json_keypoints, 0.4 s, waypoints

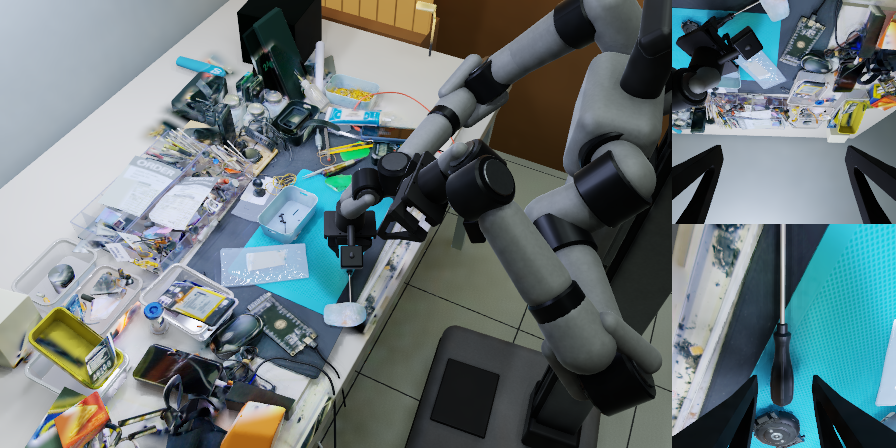R 398 114 34, 1 1 -100, 92 39 1, 39. L 276 256 348, 57 2 -82, -1 100 1, 89. Camera 117 905 1068, 24 -62 -75, -93 -37 1
{"right": {"points": [397.5, 112.8, 154.2, 371.0, 102.0, 34.0, 425.6, 125.4, 34.5]}, "left": {"points": [207.9, 253.4, 446.6, 275.6, 310.4, 348.8, 277.2, 201.1, 347.3]}}

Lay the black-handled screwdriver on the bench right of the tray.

{"right": {"points": [400.1, 105.7, 131.9, 372.2, 94.6, 12.0, 426.9, 117.8, 11.8]}}
